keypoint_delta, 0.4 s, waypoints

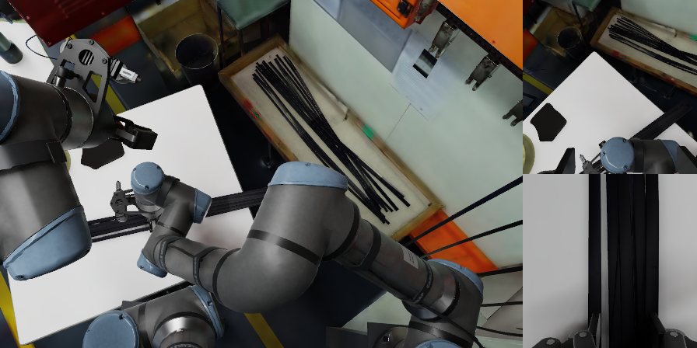R -372 1076 281, -25 97 -6, -21 1 98, 44. L -251 530 300, 3 89 45, 91 16 -38, 88. Camera 1607, -4 93 36, 100 4 0

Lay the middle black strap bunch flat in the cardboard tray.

R505479499490500541507499464 L500500500501498501500500499
